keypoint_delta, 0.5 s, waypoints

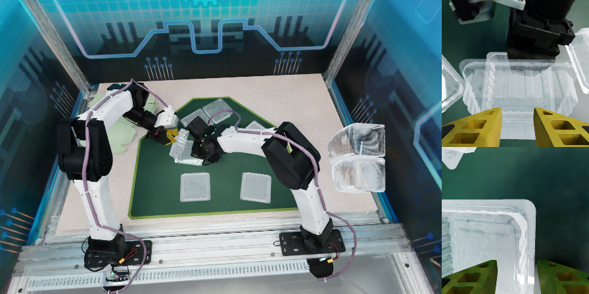R -76 803 474, -29 90 32, 93 34 -12, 31. L -167 710 492, 69 71 -10, -15 0 -99, 25. Camera 824, 0 85 53, 100 0 0

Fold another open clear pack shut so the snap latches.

R507477495496498501505501500 L500502500499500496500500504
